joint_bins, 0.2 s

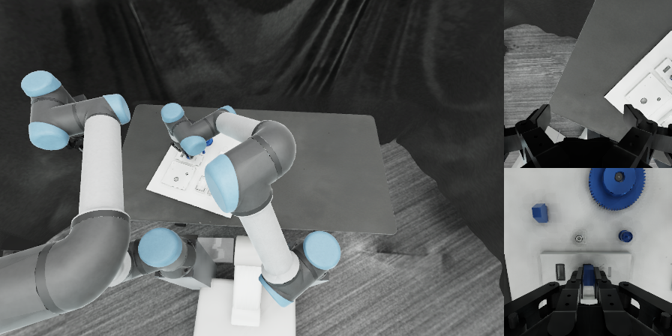R joints -142 -57 94 -127 -90 56, 429 250 38, 0 0 -100, -31 -95 0, 11. L joints -161 -104 112 -98 -90 -6, 321 501 274, 0 0 -100, 42 -91 0, 85. Camera -164 -27 1056, 46 0 -89, 2 -100 1

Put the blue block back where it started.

128 127 126 131 128 128 0 128 128 128 128 128 128 254
